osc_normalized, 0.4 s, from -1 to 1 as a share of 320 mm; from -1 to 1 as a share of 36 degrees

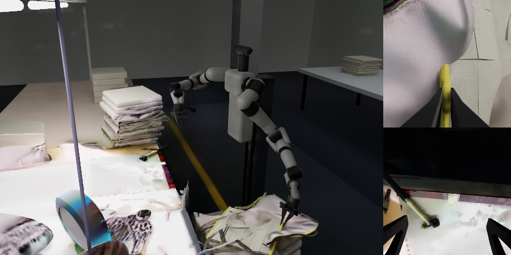R 314 -189 243, 3 0 -100, 6 100 1, 89. L 58 583 -36, 57 20 -80, 60 -76 23, 9. Camera 938 1686 942, -33 -88 -34, -93 35 0

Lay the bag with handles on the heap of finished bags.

[0.000, 0.000, 0.000, 0.000, 0.000, 0.000, -0.98, -0.051, 0.021, -0.057, 0.004, 0.004, 0.032, 1.00]
